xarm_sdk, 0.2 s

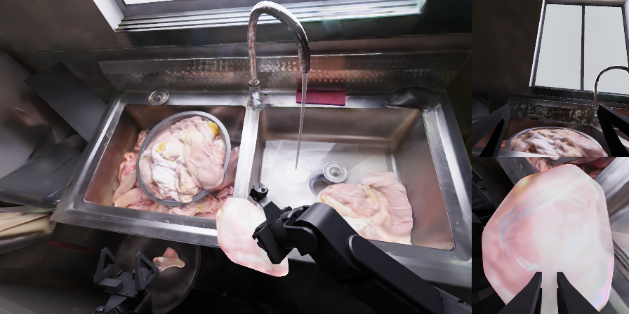R 383 -93 106, -9 62 -78, 69 -53 -49, 14. L 300 235 85, 74 10 67, 4 -99 10, 99. Camera 322 -139 630, 43 21 -88, 15 -97 -16
right.set_servo_cartesian([383.5, -92.9, 106.1, -147.9, -22.3, 39.2])
right.set_gripper_position(117)
left.set_servo_cartesian([300.4, 235.2, 84.8, 8.7, -47.7, 175.8])
left.set_gripper_position(843)

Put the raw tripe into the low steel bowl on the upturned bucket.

right.set_servo_cartesian([347.6, -84.5, 117.8, -148.9, -26.8, 44.9])
right.set_gripper_position(0)
left.set_servo_cartesian([300.3, 235.2, 84.9, 8.7, -47.6, 175.8])
left.set_gripper_position(849)
